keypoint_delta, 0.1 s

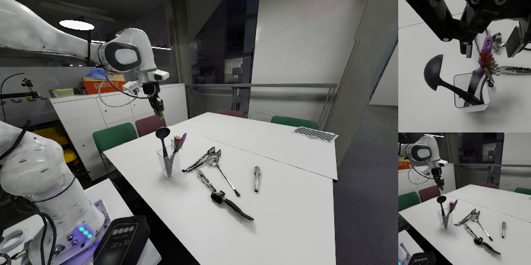R -214 178 636, 4 99 15, 61 10 -79, 49. Camera 586, -3 41 91, 100 6 0

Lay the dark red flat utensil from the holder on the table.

R546527534534502506515496483
